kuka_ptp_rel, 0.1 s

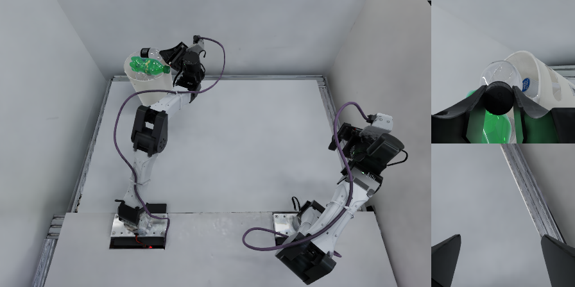R joints -43 40 44 -29 -24 -7, 232 -429 264, 88 -26 -39, -30 -95 -5, 88. L joints -23 139 117 32 -59 65, 622 222 286, 80 60 8, 38 -40 -83, 29. Camera -160 18 956, 48 0 -88, 0 -100 0

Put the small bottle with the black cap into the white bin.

R: GRIP(87.6)
L: PTP_REL {A1 0.04, A2 -0.17, A3 -0.06, A4 0.30, A5 0.04, A6 -0.02}
L: GRIP(51.1)
